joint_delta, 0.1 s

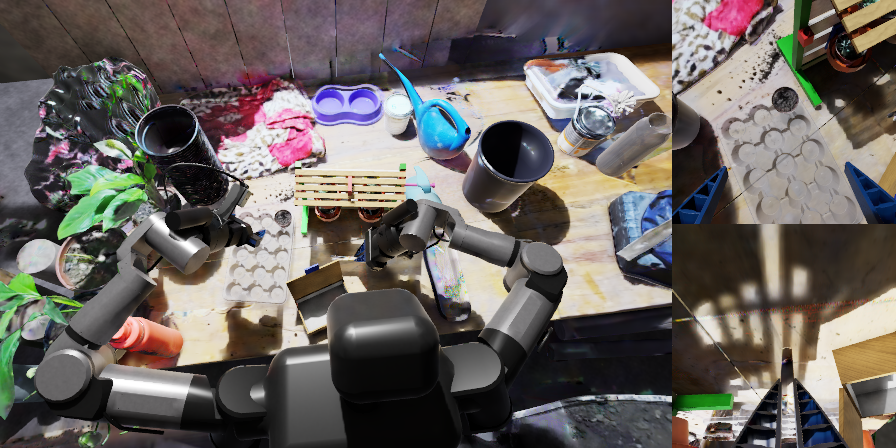R joints -67 -63 63 -108 -92 58 64, 361 -47 71, 4 49 -87, -99 11 2, 8. L joints -69 99 -46 -118 103 58 81, 420 237 249, 48 -32 -82, -55 -83 0, 90. Camera 19 30 1137, 39 -2 -92, -9 -100 -2

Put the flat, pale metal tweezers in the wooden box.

R549425443520375546344492 L500500500500500500500501
